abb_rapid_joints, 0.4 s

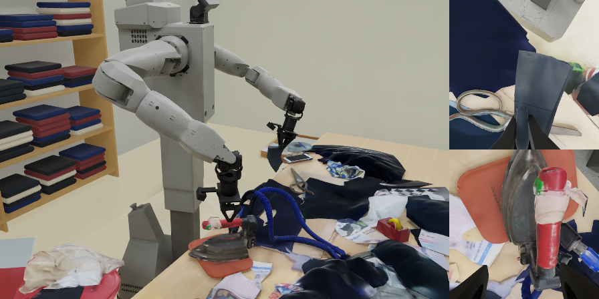R joints -61 -92 92 94 126 52 -41, 376 -590 199, -7 19 -98, -38 90 20, 65. L joints 53 46 -75 -101 -11 -8 84, 464 114 197, -26 -16 -95, -52 86 0, 9. Torso joints -127. Base. Camera 683 -1800 881, -24 91 -34, 97 25 0
T_ROB_R: MoveAbsJ [-60.7,-92.3,92.1,93.5,126.3,52.0,-41.4], vmax, fine, tool0;
T_ROB_R: g_MoveTo 64.5;
T_ROB_L: MoveAbsJ [52.5,46.3,-75.4,-101.0,-10.9,-7.8,83.5], vmax, fine, tool0;
T_ROB_L: g_MoveTo 8.6;
Set_torso [-126.6];
Set_base [0.0,0.0,0.0];

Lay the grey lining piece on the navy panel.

T_ROB_R: g_MoveTo 65.3;
T_ROB_L: MoveAbsJ [54.3,41.1,-79.8,-98.5,-12.2,-6.2,81.9], vmax, fine, tool0;
T_ROB_L: g_MoveTo 0.0;
